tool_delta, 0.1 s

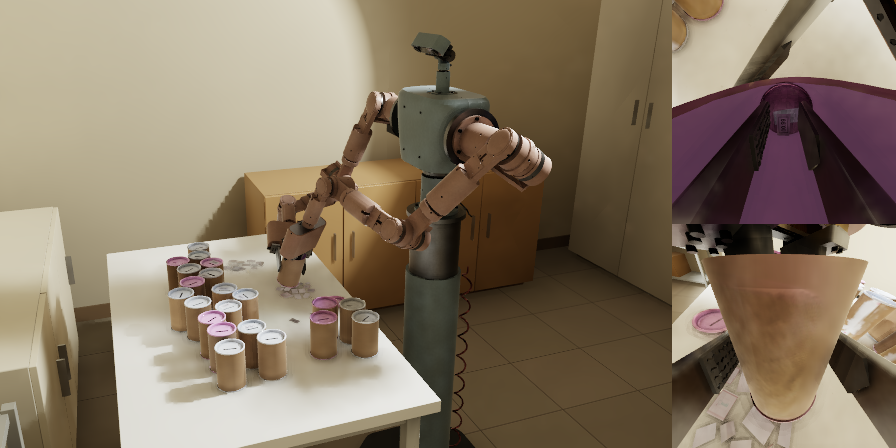R -138 818 1841, 9 37 -92, -96 -23 -19, 70. L -146 827 1846, -34 91 24, 58 0 82, 26. Camera 905, 0 34 94, 100 0 0

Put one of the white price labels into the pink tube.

R496498499500500500489 L502500498500500500503
